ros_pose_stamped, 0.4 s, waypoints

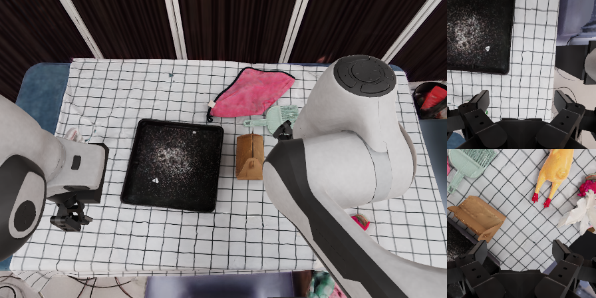R 399 -181 260, 2 -1 -100, -77 -64 -1, 85. L 322 250 293, -3 0 -100, -100 1 4, 85. Camera 193 -11 853, 38 -1 -93, -2 -100 1
right_pose: {position: {x: 0.3989, y: -0.1807, z: 0.2598}, orientation: {x: -0.905, y: 0.426, z: -0.012, w: 0.001}}
right_gripper: {position: 0.0849}
left_pose: {position: {x: 0.3223, y: 0.2497, z: 0.2930}, orientation: {x: 0.703, y: -0.711, z: -0.013, w: 0.012}}
left_gripper: {position: 0.0850}

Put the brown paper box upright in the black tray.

right_pose: {position: {x: 0.4680, y: -0.1335, z: 0.2149}, orientation: {x: -0.986, y: 0.167, z: -0.007, w: -0.003}}
